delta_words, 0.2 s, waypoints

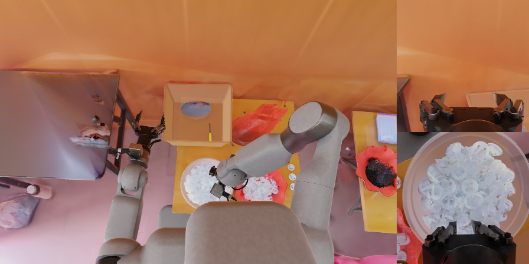R 79 1239 234, -12 98 15, -87 -18 45, 28. L -184 1048 458, 14 26 96, 99 -1 -14, 88. Camera 1328, 0 94 34, 100 0 0

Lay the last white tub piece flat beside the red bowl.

R left 1 down 8 ccw 1 close 1
